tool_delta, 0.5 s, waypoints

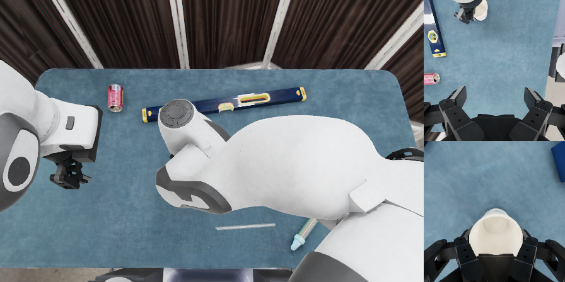R -69 789 232, 0 100 0, 80 0 -60, 61. L -263 538 166, 1 100 2, 0 2 -100, 85. Camera 846, 0 93 36, 100 0 0

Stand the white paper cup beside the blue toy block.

R533534469500500499501
